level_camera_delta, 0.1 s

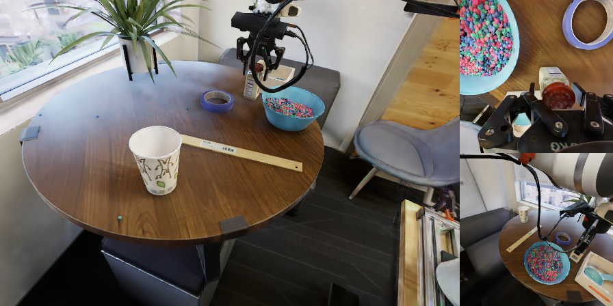R 110 315 723, -1 100 0, -91 -1 41, 64. Camera 390, 7 66 74, 100 -10 0

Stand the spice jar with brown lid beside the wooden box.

R500481501500500500499
